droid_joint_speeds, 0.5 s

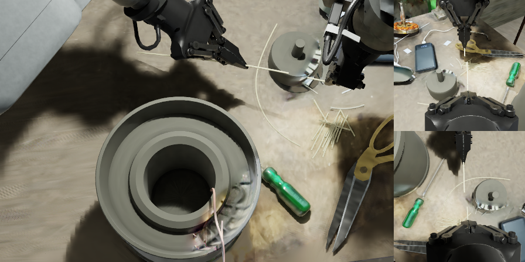R joints 99 70 -153 115 102 -25 -35, 391 -265 109, 6 8 -99, 84 -55 1, 1. L joints -19 -78 53 -63 -35 9 77, 453 -161 95, -41 -62 -67, -83 56 -2, 1. Camera 132 -2 871, 30 -8 -95, -27 -96 0

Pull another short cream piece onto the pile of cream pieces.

[-0.18, -0.51, -0.15, 0.08, -0.33, 0.15, 0.35, 1.00, 0.00, 0.00, 0.00, 0.00, 0.00, 0.00, 0.00, 1.00]
